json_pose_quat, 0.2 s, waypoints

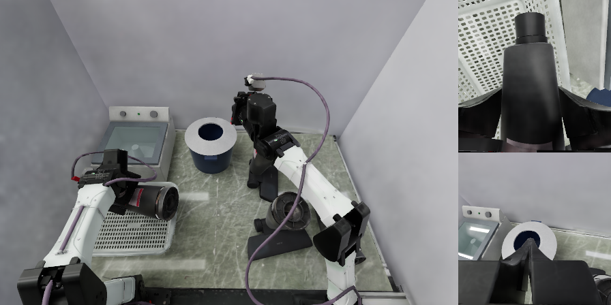R 522 38 385, 93 36 -11, 33 -92 -19, 0. L 285 388 165, 30 42 -86, 95 -20 23, 82. Camera -60 33 867, 63 2 -78, 6 -100 2
{"right": {"position": [0.522, 0.038, 0.385], "rotation": [0.184, -0.742, -0.064, -0.641], "gripper": 0.000}, "left": {"position": [0.285, 0.388, 0.165], "rotation": [0.063, -0.730, -0.630, -0.258], "gripper": 0.082}}

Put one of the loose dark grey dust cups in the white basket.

{"right": {"position": [0.528, 0.040, 0.386], "rotation": [0.207, -0.745, -0.054, -0.631]}, "left": {"position": [0.279, 0.427, 0.111], "rotation": [0.142, -0.654, -0.695, -0.263], "gripper": 0.040}}
